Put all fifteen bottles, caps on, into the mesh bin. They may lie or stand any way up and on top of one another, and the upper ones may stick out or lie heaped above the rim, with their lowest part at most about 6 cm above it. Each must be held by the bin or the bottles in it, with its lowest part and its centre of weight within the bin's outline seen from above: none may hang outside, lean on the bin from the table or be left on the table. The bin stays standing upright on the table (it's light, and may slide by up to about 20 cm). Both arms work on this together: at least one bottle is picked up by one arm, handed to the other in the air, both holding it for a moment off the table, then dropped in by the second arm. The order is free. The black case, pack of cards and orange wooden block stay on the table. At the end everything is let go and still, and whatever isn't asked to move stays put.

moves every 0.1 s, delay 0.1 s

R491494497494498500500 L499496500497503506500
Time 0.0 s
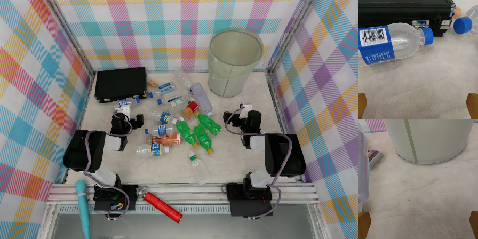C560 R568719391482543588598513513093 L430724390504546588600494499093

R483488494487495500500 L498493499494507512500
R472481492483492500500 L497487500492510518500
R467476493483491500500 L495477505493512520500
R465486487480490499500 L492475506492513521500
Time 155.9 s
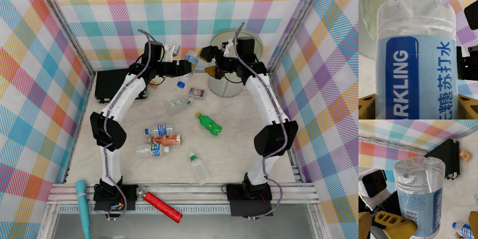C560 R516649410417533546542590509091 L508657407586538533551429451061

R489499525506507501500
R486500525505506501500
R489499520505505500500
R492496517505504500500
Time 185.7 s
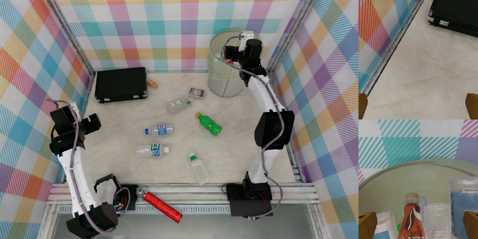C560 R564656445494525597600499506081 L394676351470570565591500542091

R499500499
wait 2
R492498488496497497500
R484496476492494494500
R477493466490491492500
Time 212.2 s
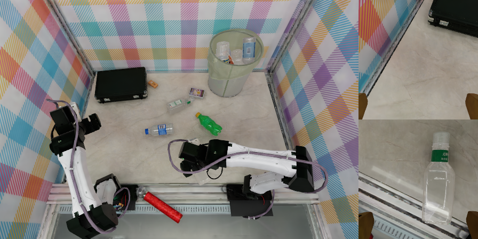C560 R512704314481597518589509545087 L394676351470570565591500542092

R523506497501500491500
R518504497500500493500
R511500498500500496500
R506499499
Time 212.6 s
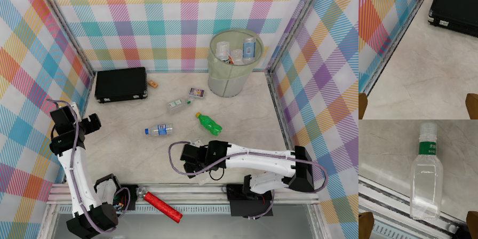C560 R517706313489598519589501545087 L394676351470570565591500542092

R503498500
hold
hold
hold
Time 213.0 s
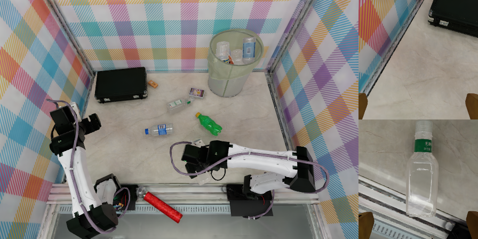C560 R518705313490598519589501545087 L394676351470570565591500542092

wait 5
R498512502
R498524504500501501500
R497533506500502501500
R491534509501502504500
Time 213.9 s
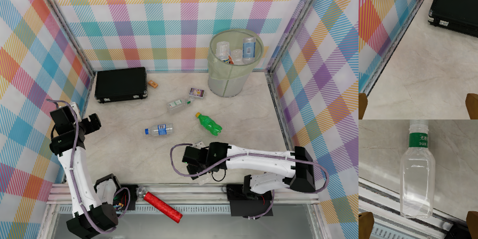C560 R522712313494598518589497545087 L394676351470570565591500542092

R485532511501502506500
R484534511501502505500
R483534511501502505500
R483530510501501505500
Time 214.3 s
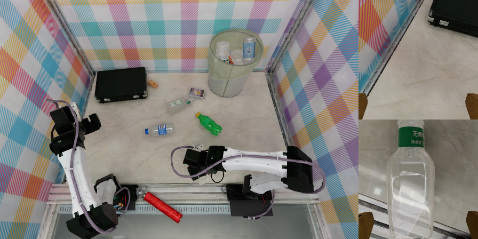C560 R521724315495598518591497542087 L394676351470570565591500542092

R484525509501501505500
R485515508501500505500
R487514507501500504500
R489513506501500504500
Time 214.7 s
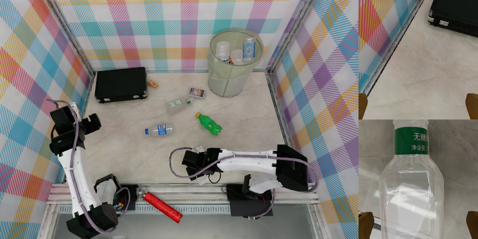C560 R519728316492598519591499541087 L394676351470570565591500542092

R491515505
R492514505
R491513506500501502500
R491513506
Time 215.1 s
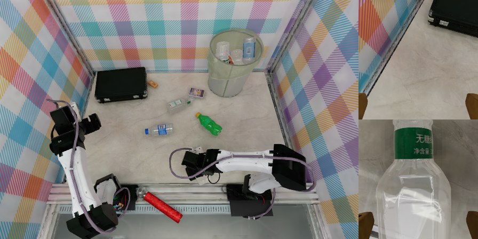C560 R519731316492598520592499540087 L394676351470570565591500542092

R492514506
R493511504
R494508504500500502475
R494505503500500502475
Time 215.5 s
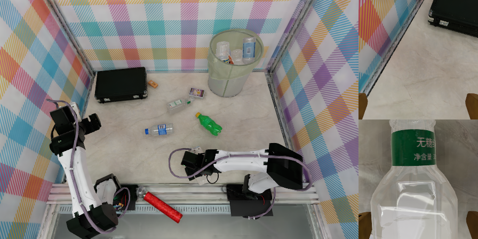C560 R519733317492598520592500540075 L394676351470570565591500542092

R494505503500500502487
R495505503
R495505503
R496504502
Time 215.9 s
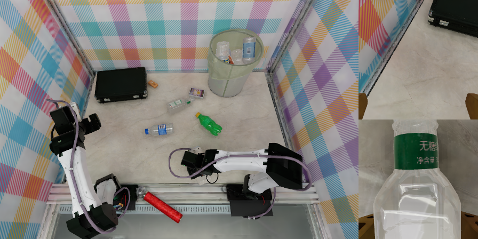C560 R518734318491598520592500539063 L394676351470570565591500542092

R497502501499499500467
R498501500499499500467
R499500499499499500475
R499500499499499500476
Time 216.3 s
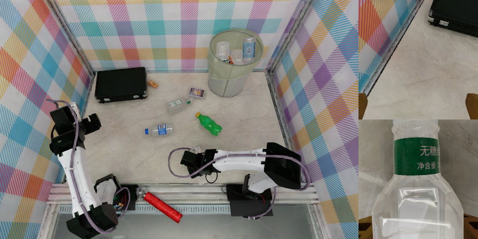C560 R517735318491598520592501539054 L394676351470570565591500542092

R499500499499499500476
hold
hold
hold
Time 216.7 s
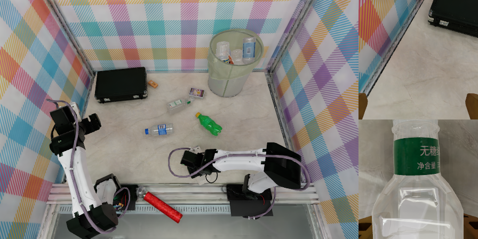C560 R517735318491598520592501540054 L394676351470570565591500542092

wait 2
R495488501502500505490
R491476504505500510490
R495456514507504514490
R501439524508507517490
R509430535509510517490
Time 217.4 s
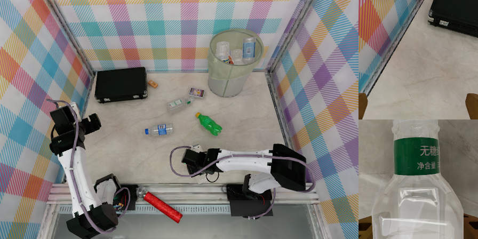C560 R516727321481595524593509537054 L394676351470570565591500542092

R515430538509511514490
R519436537509510511490
R521440534509509509490
R520442534511509508490
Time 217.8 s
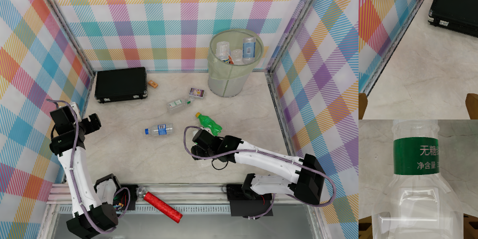C560 R521708336472589536595520524054 L394676351470570565591500542092

R519441534512508508490
R518441535513508508490
R519440535514508508490
R518441535514507507490
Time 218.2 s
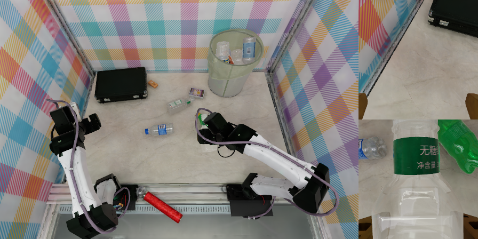C560 R527691350472582550596525513054 L394676351470570565591500542092

R518441535515506507490
R517442535516506506490
R516444536516506505490
R514446537516505504490
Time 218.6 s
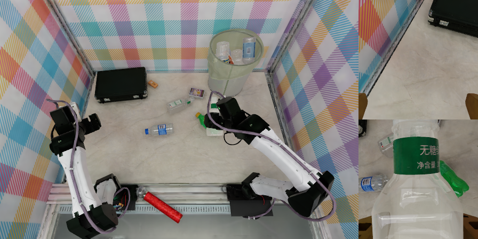C560 R534677362474574562596528508054 L394676351470570565591500542092

R514446540516505504490
R513445541517504504490
R512442542519504504490
R511441543520503503490
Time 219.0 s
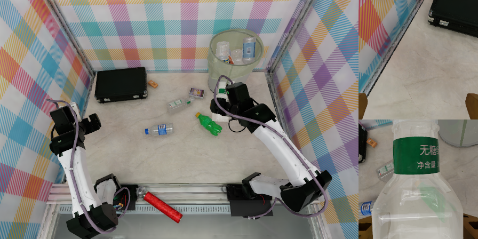C560 R540668373478569569596527503054 L394676351470570565591500542092

R511440543521503503490
R512441544521502502490
R513441543522502501490
R513441543522502500490
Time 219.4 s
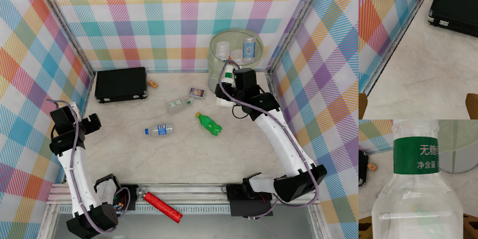C560 R546657388483560578597526501054 L394676351470570565591500542092

R512441543522502500490
R512441543522501500490
R513442543521501499490
R513444542521501498490
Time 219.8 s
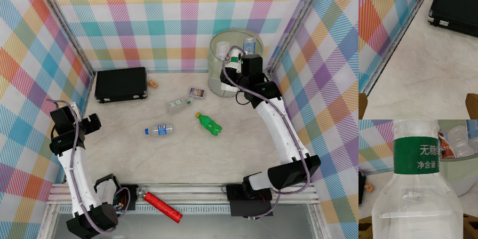C560 R551649400487553584597523501054 L394676351470570565591500542092

R512444540521501498490
R507452528518500499490
R508453528518500499490
R510452531518500498490
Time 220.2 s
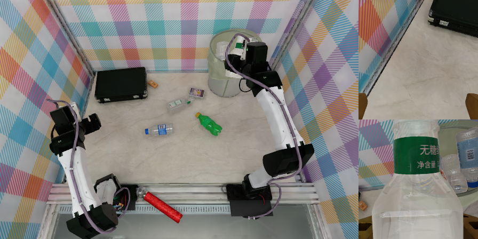C560 R555643412490545589598519501054 L394676351470570565591500542092

R507455525517500499490
R509457528517500498490
R509457530517500497490
R512455538519501496490
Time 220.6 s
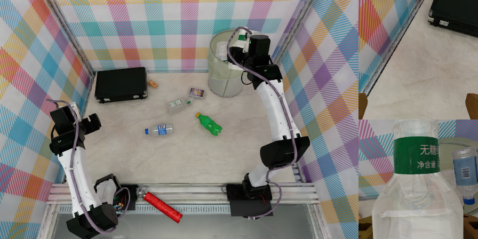C560 R558640420492541591599516501054 L394676351470570565591500542092

R514457541519501496490
R513462540517500495490
R513464539517500495490
R512468538516500495490
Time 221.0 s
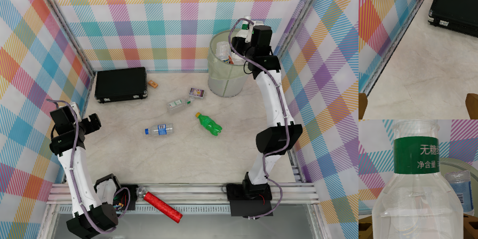C560 R564638434496535594599511500054 L394676351470570565591500542092

R511473537515499495490
R509480536514499495490
R508486534513499495490
R505493530512499495490
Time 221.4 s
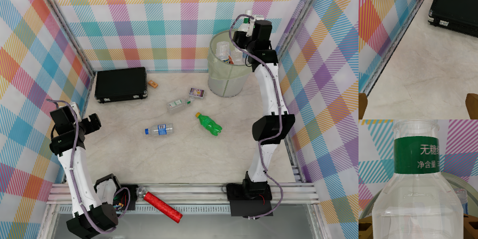C560 R568642446498532595600505500054 L394676351470570565591500542092

R503496529511498496490
R501498524511498496490
R500501522510498497490
R498503518509498498490
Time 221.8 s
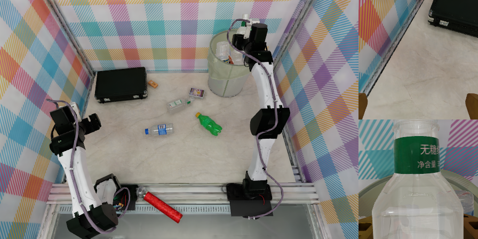C560 R570651453498533594600501501054 L394676351470570565591500542092

R497506515508499499490
R497508513506499499490
R497500510507499499490
R497495509507499500490
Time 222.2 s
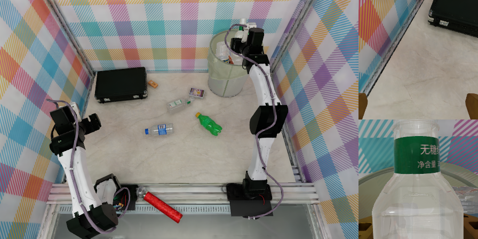C560 R570659456498535594600499502054 L394676351470570565591500542092

R497493508508499500490
R497493509507499500490
R497496509506499500490
R498495508506499500490
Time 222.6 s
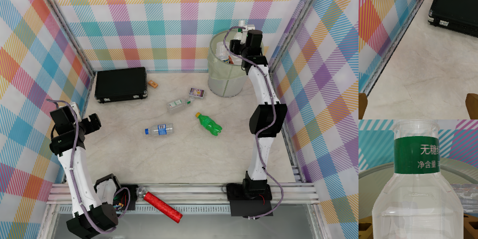C560 R569662457498535594600499503054 L394676351470570565591500542092

R498493507507500501490
R498492507507500501490
R498493507507500501490
R498490507507500501526
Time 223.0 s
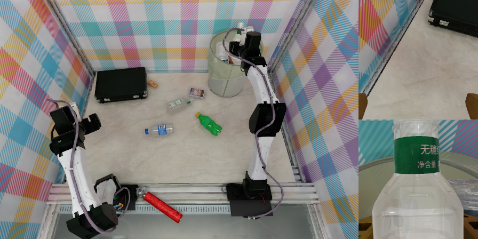C560 R569664458498536593600499503054 L394676351470570565591500542092

R498489506507500501526
R498488505507500501520
R497489505506499501500
R496490504506499501500
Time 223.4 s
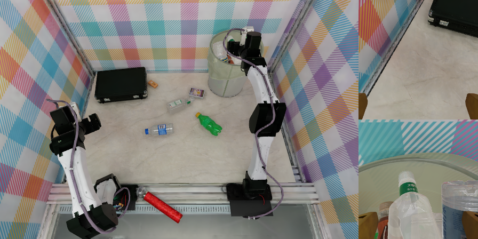C560 R570664458498534594600499502079 L394676351470570565591500542092

R496490504506499501500
R496491504505500501500
R497492502504500500500
R497494502
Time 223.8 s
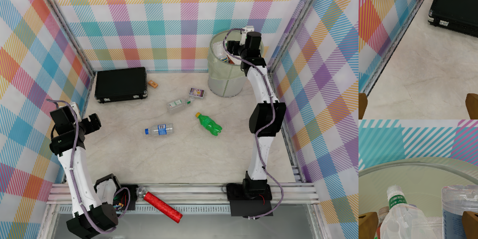C560 R570662459498531595600499503079 L394676351470570565591500542092

R498497501
hold
hold
hold
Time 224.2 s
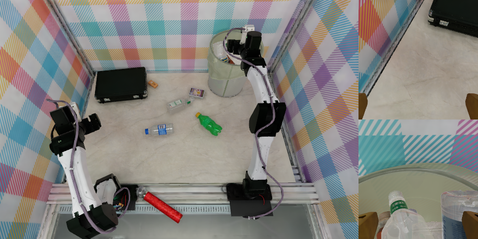C560 R570661460498529596600499503079 L394676351470570565591500542092

hold
R499495486493499498500
R499488473488497496500
R499486471487497496500
R496474461488496495500
R494468452488495495500
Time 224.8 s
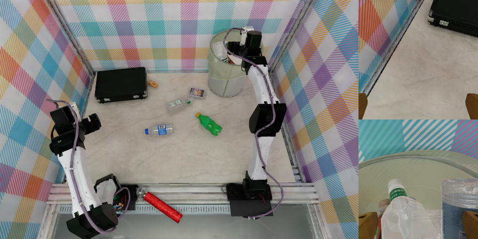C560 R570664456498540592600497504079 L394676351470570565591500542092

R494469457491495496500
R491463452494494497500
R489461448495493497500
R486466441495493497500
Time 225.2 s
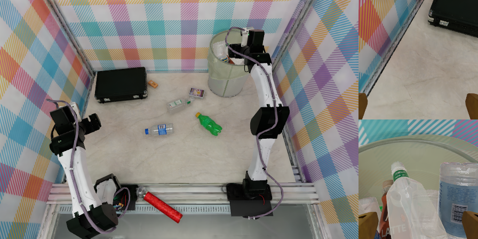C560 R569660445496549587600494508079 L394676351470570565591500542092

R485474438495493497500
R484484439495493498505
R485488442495493498505
R486492444496494498500
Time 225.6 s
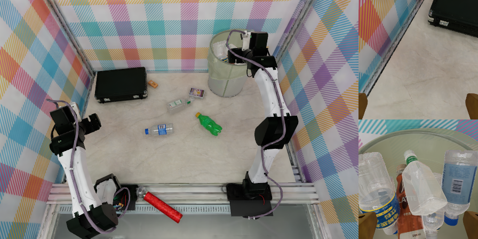C560 R565657431494553584599492512083 L394676351470570565591500542092

R486494445496494498500
R485498446495493498500
R485500448495493498500
R485506449493492498505
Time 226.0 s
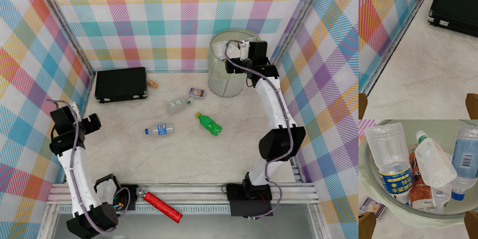C560 R561660418491558581598492517083 L394676351470570565591500542092

R485511450491492498505
R484514451490491497500
R484517452489490497500
R484520452489490496500
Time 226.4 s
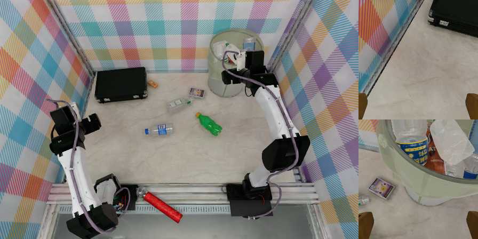C560 R556668406486566574596491526087 L394676351470570565591500542092

R485520453488490496500
R485522454488489496500
R485522455488489496500
R485524455487488496500
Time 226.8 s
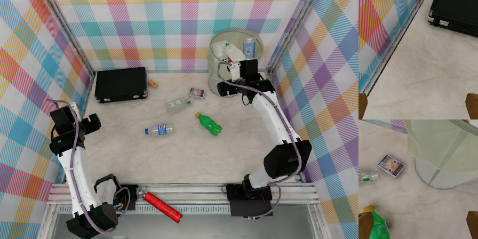C560 R552678396483575565593491535087 L394676351470570565591500542092

R484524455487488496500
R485525456487488496500
R485526456486488496500
R486526457486487496500
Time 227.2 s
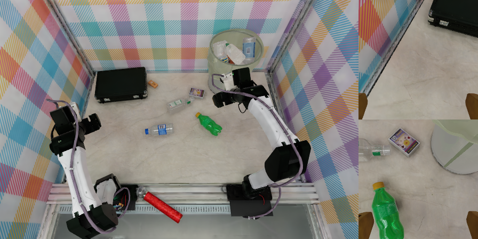C560 R546688388480583553589492546087 L394676351470570565591500542092

R486526458486487496500
R491517466489490497500
R492516468489491497500
R493515471490491497500
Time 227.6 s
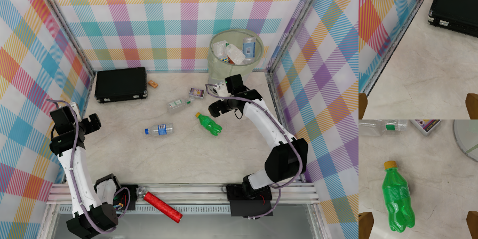C560 R543695382479587545584493554087 L394676351470570565591500542092

R492519469488491497500
R495516472489492498500
R496516475489493498500
R497516477489494497500
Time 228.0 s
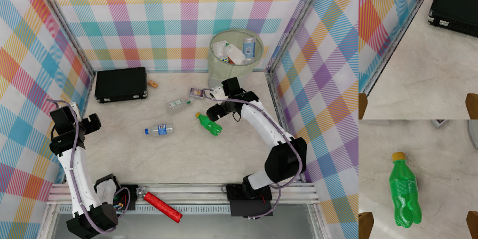C560 R541698379478589540581494558087 L394676351470570565591500542092

R497518477488494497500
R497517477488494497500
R499515477488494497500
R499514477489495497500
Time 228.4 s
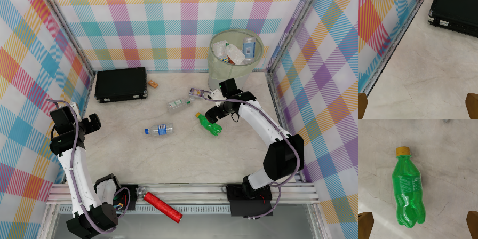C560 R539702378478591535579495561087 L394676351470570565591500542092

R499513477489495497500
R498512477489495497500
R500510478490496498500
R501508480491496498500
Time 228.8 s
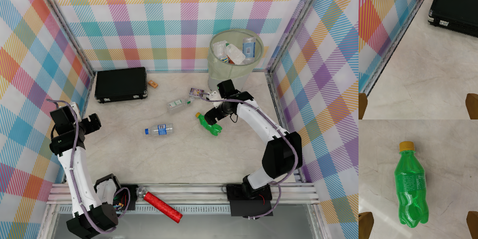C560 R538704377479592532577496563087 L394676351470570565591500542092

R502505481492497499500
R502505481492497499500
R502505481492497499500
R502505481492498498500
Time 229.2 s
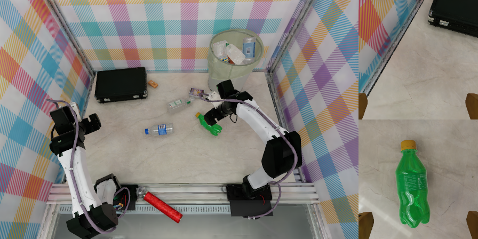C560 R538704376478592531577496564087 L394676351470570565591500542092

R503504482492498498500
R502503486494499499500
R502501490496499499500
R501500495
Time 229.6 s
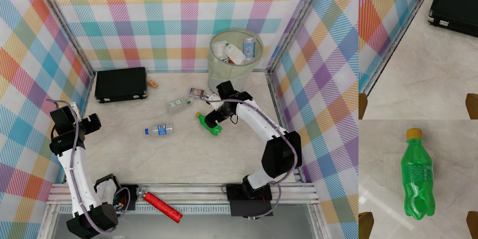C560 R539706372479594525576500565087 L394676351470570565591500542092

R500499498
hold
R500498501
R500498502
